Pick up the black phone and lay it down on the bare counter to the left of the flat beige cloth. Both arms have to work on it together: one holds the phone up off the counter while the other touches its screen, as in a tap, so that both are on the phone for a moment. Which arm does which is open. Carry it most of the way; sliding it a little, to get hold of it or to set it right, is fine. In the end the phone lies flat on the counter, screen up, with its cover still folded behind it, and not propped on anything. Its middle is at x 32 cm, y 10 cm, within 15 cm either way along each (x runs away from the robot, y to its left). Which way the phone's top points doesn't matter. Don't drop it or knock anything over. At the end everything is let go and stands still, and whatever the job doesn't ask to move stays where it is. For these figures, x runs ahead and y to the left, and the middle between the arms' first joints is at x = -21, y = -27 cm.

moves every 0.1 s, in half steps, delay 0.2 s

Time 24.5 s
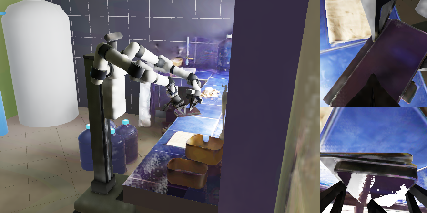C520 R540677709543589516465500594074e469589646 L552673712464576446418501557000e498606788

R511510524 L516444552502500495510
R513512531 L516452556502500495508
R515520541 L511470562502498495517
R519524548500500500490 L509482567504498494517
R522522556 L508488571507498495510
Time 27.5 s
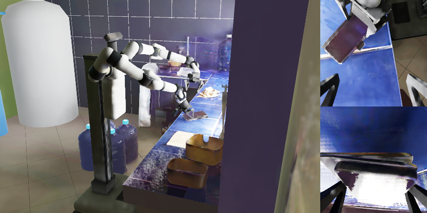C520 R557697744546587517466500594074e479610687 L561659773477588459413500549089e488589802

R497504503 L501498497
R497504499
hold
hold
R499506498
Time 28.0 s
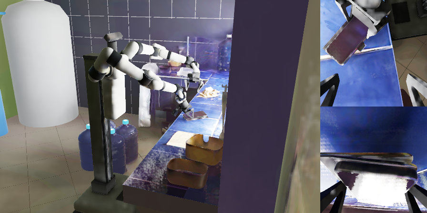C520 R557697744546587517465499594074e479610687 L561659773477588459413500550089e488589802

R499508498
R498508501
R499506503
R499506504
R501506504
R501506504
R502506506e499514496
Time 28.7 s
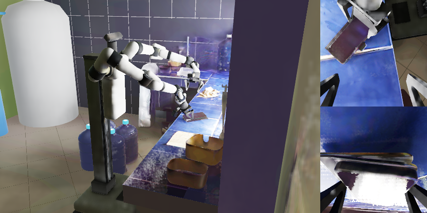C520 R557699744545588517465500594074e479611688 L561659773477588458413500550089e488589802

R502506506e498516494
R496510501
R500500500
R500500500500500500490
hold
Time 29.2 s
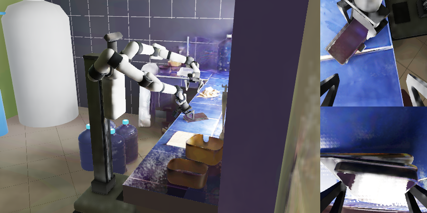C520 R558700744546587517465500594074e479613688 L561659773477588458413501550089e488589802

hold
R500502500500500500514
R500502500500500500514
R499500503500500500513
hold
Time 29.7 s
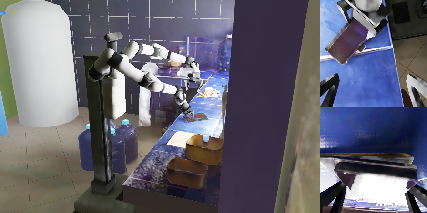C520 R558700744546587517465500594084e479613688 L561659773477588458413501550089e488589802

R499502496
R499502496
hold
R500486500
R497474499
R490448491
R479434482
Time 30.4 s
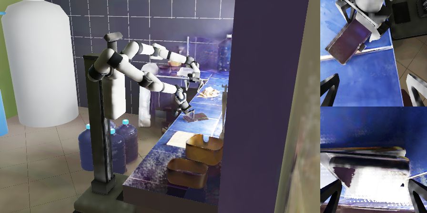C520 R558697746546587518465499594087e479612685 L561659773477588458413501550089e488589802

R473432471
R466438463
R469450466
R475460471
R487480481
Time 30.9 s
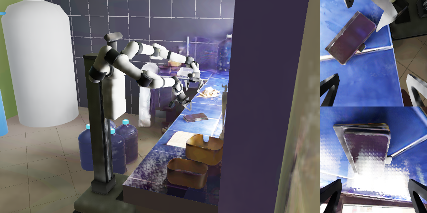C520 R551681744547586519465499594087e479608671 L561659773477588458413501550089e488589802

R496496489
R498502494
R498502494
R499502492
R499502492
R498502494
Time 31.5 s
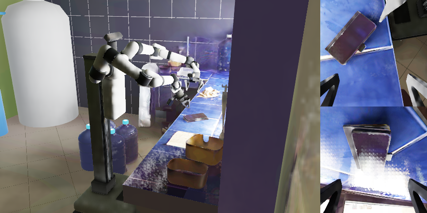C520 R549677742547587518465500594087e478605666 L561659773477588458413501550089e488589802

hold
hold
hold
hold
hold
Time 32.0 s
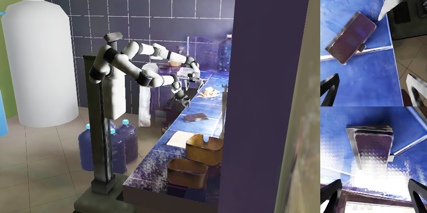C520 R549677741546587517465500594087e478605666 L561659773477588458413501550089e488589802

hold
hold
hold
hold
hold
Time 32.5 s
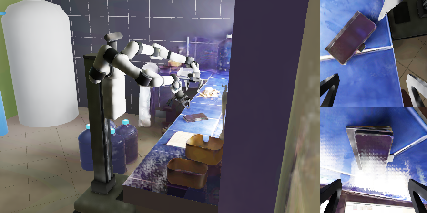C520 R549677741546587517465500594087e478605666 L561659773477588458413501550089e488589802

hold
hold
hold
hold
hold
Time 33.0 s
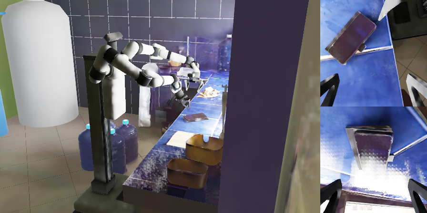C520 R549677741546587517465500594087e478605666 L561659773477588458413501550089e488589802

done
